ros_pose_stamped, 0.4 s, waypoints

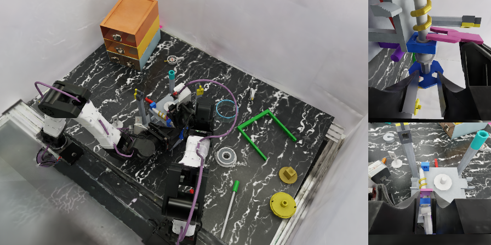R 303 -21 181, 17 94 -29, 99 -17 1, 19. L 277 -68 120, 99 -1 -14, 14 -1 99, 32. Camera -167 -423 1105, 42 31 -85, 60 -80 1
right_pose: {position: {x: 0.3030, y: -0.0207, z: 0.1811}, orientation: {x: -0.612, y: -0.518, z: -0.460, w: 0.381}}
right_gripper: {position: 0.0189}
left_pose: {position: {x: 0.2773, y: -0.0675, z: 0.1199}, orientation: {x: 0.540, y: 0.528, z: 0.463, w: 0.464}}
left_gripper: {position: 0.0316}

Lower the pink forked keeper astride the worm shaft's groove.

right_gripper: {position: 0.0000}
left_pose: {position: {x: 0.2892, y: -0.0684, z: 0.1140}, orientation: {x: 0.553, y: 0.530, z: 0.455, w: 0.455}}
left_gripper: {position: 0.0321}
